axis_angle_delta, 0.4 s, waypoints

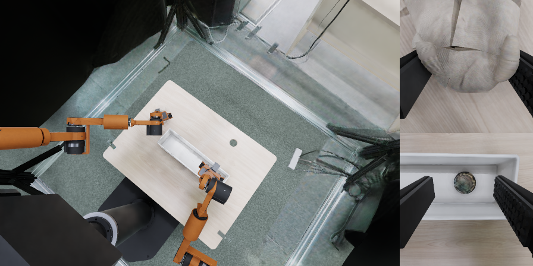R 468 -196 178, 23 0 -97, 0 -100 0, 56. L 534 212 19, 13 22 -97, 86 -51 -1, 57. Camera 375 -192 1202, 19 15 -97, 62 -78 0

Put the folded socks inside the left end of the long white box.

right position: -0.3 0.0 -0.3; rotation: -0.17 0.72 0.67 0.3; gripper: 5.6
left position: -0.3 0.0 8.0; rotation: 0.60 0.37 -0.71 0.1; gripper: 1.7
